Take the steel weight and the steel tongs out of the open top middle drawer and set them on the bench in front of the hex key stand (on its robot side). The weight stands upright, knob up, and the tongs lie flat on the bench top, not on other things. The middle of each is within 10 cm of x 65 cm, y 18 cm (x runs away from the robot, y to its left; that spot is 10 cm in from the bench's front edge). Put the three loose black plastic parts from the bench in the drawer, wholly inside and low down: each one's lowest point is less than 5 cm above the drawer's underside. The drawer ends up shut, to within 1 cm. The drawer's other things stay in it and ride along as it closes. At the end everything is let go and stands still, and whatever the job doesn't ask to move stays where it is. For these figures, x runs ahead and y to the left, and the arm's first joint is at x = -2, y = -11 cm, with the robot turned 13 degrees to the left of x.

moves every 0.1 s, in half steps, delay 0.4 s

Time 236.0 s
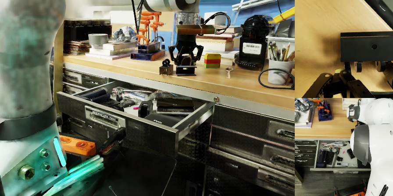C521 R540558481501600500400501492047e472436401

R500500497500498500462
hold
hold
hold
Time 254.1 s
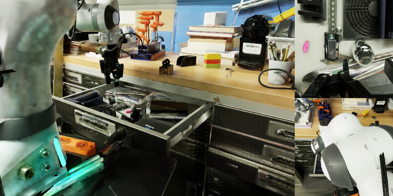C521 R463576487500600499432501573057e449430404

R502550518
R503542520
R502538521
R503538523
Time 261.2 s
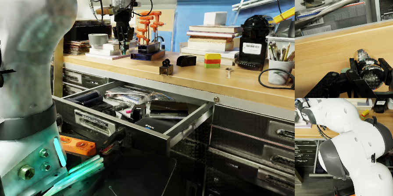C521 R475542524502600500434502575039e451437412

R517522583500494506490
R513532570500494506490
R508536563501494504490
R507532554503494506490
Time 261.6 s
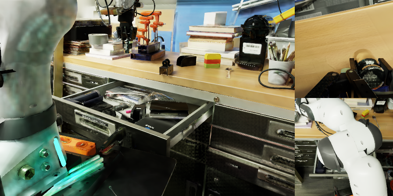C521 R478542535502600499434502575039e453447420

R502530541503492506490
R501524528500492506490
R499518521500494506490
R497516517500494506490
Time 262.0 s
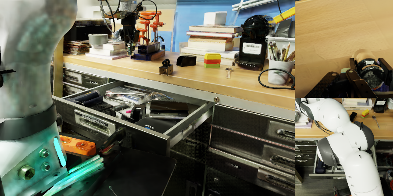C521 R480547543503600499434502575039e454457427

R497508514503494506490
R496508513503494506490
R496510513503494506490
R496514513503494506490
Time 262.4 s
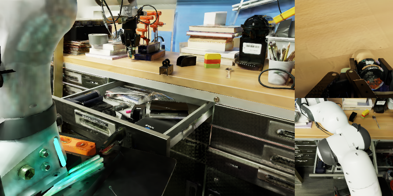C521 R481552545503600499434503575039e455462430

R496512513503494506490
R496508516503494506490
R497504517504494504490
R496502516504494504490
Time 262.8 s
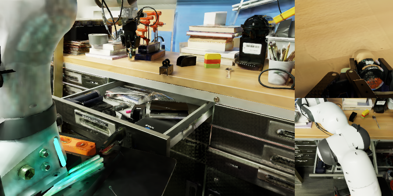C521 R481553545502600498434503575039e455464430

R496502516504494504490
R496502516504494504490
R496502516504494504490
R496502513503496506490
R496502510503498506490
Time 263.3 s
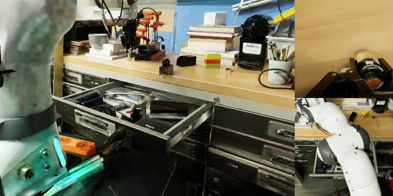C521 R481554545502600498434503575039e455464431

R494502506503500506490
R494502503
R494502500
R494502500
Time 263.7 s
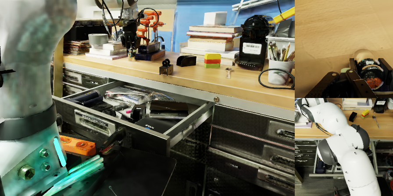C521 R481554546502600499432502573039e455465431

R496502499
R496502499
R497502497
hold
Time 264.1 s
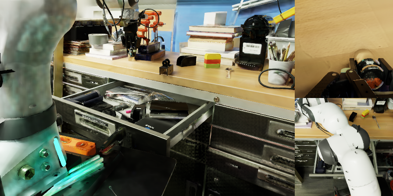C521 R481554547500600500432500573039e456466431

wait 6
R499502496500500500514
R499502496500500500514
R499502496500500500514
R500502494497500500508
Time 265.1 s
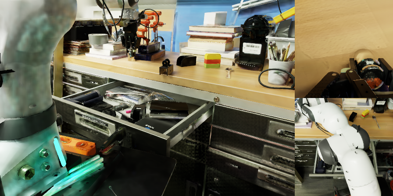C521 R480554547500600500432500573039e456466431

R503500494
R501498496
R501498496
R501498496
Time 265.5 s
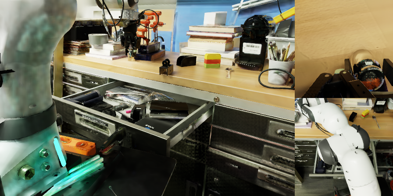C521 R480555548500600501432499573053e456466431

R501498496
R501496496
R503496497
R503470500
R504446501
R507412496501502499500
R510388490501504499500
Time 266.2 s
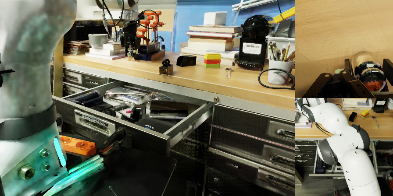C521 R480555547500600500432500573053e456466431

R526408464501518499500
R538438440500530500500
R538476434500532500500
R541498420499536501500
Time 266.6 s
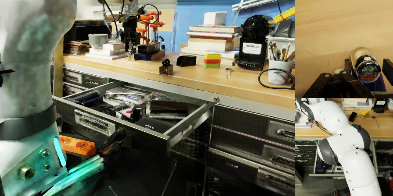C521 R480548547500600500432500573053e456463430

R542506416501540501500
R535506423503538500500
R537502416503540500500
R537498413503542500500
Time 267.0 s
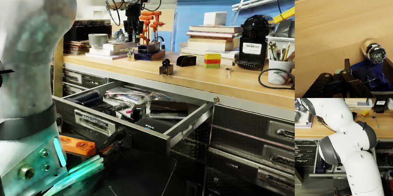C521 R486536541500600499440501580053e456455425

R532498420504538501500
R535498417506538500500
R537498416506540500500
R532498423506538500500
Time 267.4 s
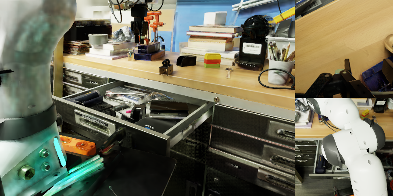C521 R493537531500600498456502590053e457446419

R534498422506540500500
R537498422506542500500
R533498429506538500500
R535498426506538500500
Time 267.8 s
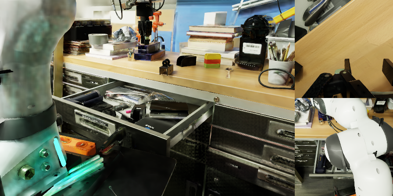C521 R500536519500600497473503596053e457439412

R538496423507540498500
R534498430507536498500
R535496429507538498500
R534496430507538498500
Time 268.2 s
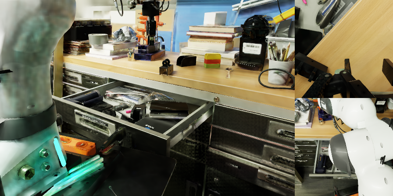C521 R506535508500600497491503600053e457433406

R533496434506536497500
R522498454507526498500
R518498464506522497500
R514500471506520497500
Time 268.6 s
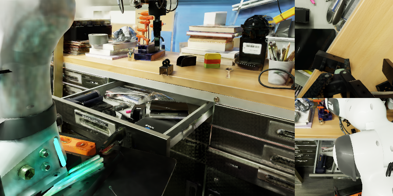C521 R513535497499600497509503600053e457429400

R516500474506520497500
R517500477506518497500
R517500480506516497500
R514500483506514497500
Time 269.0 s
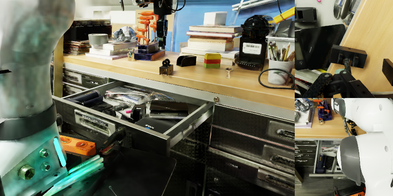C521 R517534489499600497522503598053e457426395

R512500487506512497500
R512500487506512497500
R512500487506512497500
R510500493506510497500
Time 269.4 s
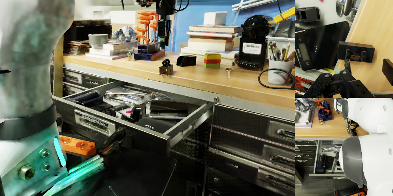C521 R519534485499600497529503596053e457425393

R507500498506506497500
R506500503507504496500
R504500504507504496500
R504502504506504497500
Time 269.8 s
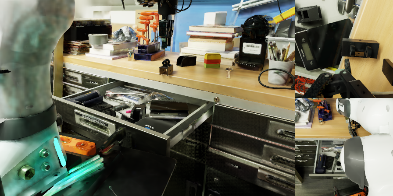C521 R520534482498600497534503594053e457425392

R503502503506504497500
R503500503
hold
hold
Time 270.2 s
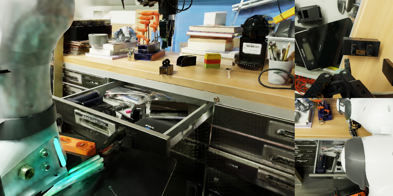C521 R521534482499600498535503594053e457424391

hold
hold
hold
hold
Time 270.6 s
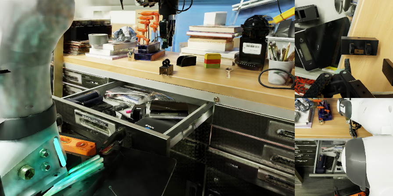C521 R521534482500600500536500593053e457424391

hold
hold
hold
R501530501499502499500
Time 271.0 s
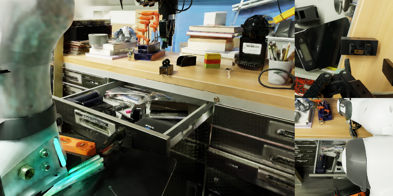C521 R521534482500600500536500593053e457424390

R500552503499506499500
R500554503
R501562504
R504558507500504500500
R504554507500506500500
R504546507
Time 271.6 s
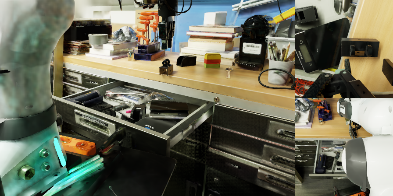C521 R521536482500600500537500593053e457424391

R504540507
R503528508
R503524508
R503522508
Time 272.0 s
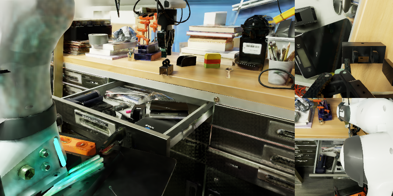C521 R520544481501600500539500592053e458426393

R504524507
R504528507
R504528507
R504524507
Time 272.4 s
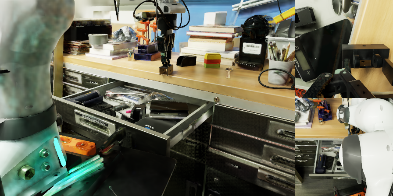C521 R520547482501600500540500592053e458427395

R504518507
R504512507
R504508507
R503506506
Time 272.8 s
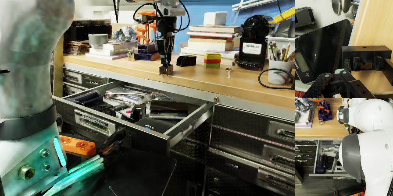C521 R520550482501600500541500591053e459427396

R503504506
R503502506
R503500506
R503500506
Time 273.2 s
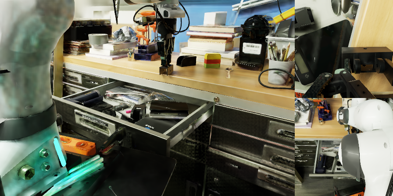C521 R520551482500600500541500591053e459428397

R503498503
hold
hold
hold
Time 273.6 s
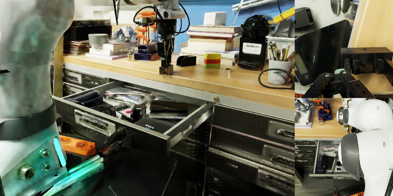C521 R521552482500600500541500591053e459428397

hold
hold
R500500497499502501460
R500500497499502501460
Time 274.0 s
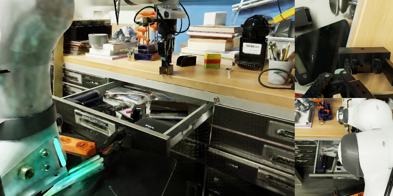C521 R521552483501600500541500591053e459428398

R500500497499502501460
R500500497499502501461
R499500499499500501461
R499500499499500501461
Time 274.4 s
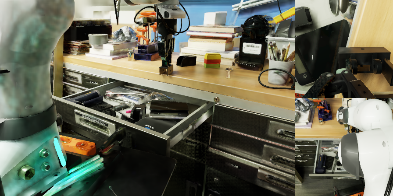C521 R521551483501600500541500591044e459428398

hold
hold
hold
hold
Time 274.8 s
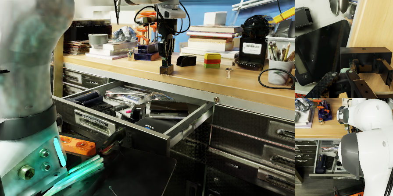C521 R521551483500600500541500591039e459429398

R499474499
R497448497
R480428486501490499490
R461414474501480499490
R437430456500468497490
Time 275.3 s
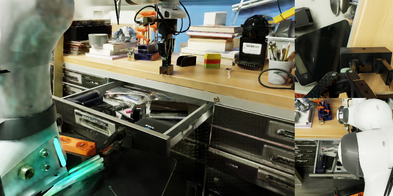C521 R521551483500600500541501591039e459428398

R418452441500458497490
R425474442500462494490
R421492435500460494490
R420500434501458493490
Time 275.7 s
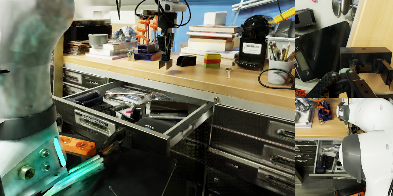C521 R519544483498600500537501593039e458426395

R428504442504462493490
R424508441504458493490
R422510439504454493490
R435508449505462491490
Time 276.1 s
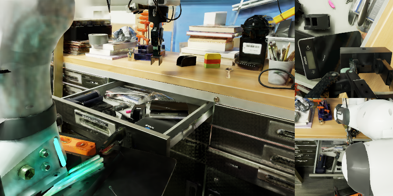C521 R509541477497600498519502598039e454422387

R431512448507460493490
R428516445507454493490
R443512453507462493490
R437516450507460493490
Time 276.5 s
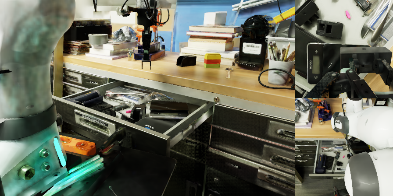C521 R499543470497600497500503600039e451419380

R433520449507456493490
R441518454507462493490
R435522452507458493490
R431524450507456493490
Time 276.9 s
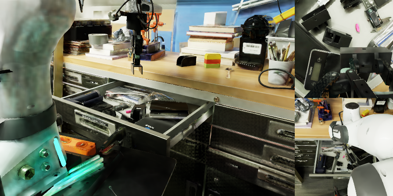C521 R490547464497600497481502598039e449417375

R440518456507460493490
R434520453507458493490
R431522450508456494490
R441518457508462494490
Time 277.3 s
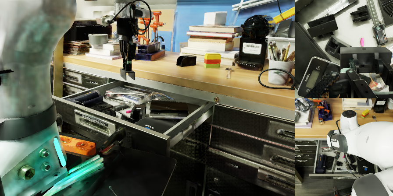C521 R481551459497600497463502593039e447416371

R437524453508456494490
R435528452508450494490
R448520461508460494490
R448526461510460496490
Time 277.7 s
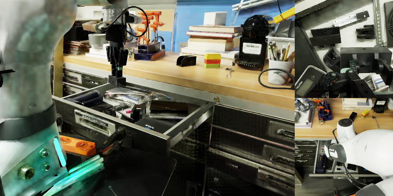C521 R472555453497600496446502584039e445416368

R450530463510458496490
R448548461510466496490
R447562460507478496490
R460554470507488496490
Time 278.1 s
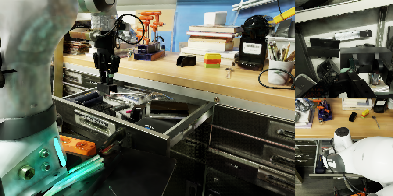C521 R464560447498600496431501572039e444416366

R470566477506492497490
R480572483506494497490
R484564490506496497490
R486562492506496497490
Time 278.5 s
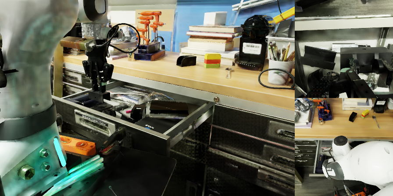C521 R458567442498600498422500563039e444416368

R486554495
R486538497
R486534500
R487528502
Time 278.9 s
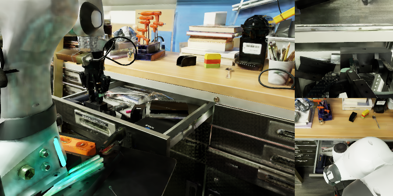C521 R456576440499600498421501561039e444417376

R487526504
R489518506
R492518506
R492516506
